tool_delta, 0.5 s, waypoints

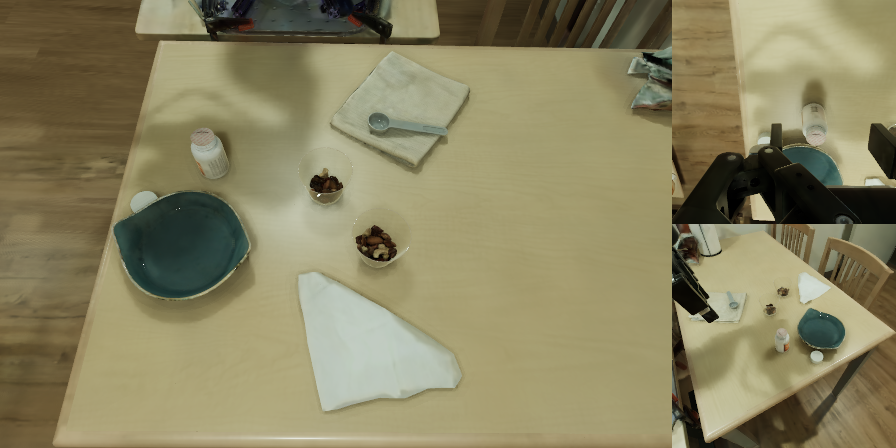R -226 347 603, -4 97 -23, 100 5 1, 66. Camera 641, 2 89 45, 100 -2 0

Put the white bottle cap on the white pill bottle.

R380454665492516457501
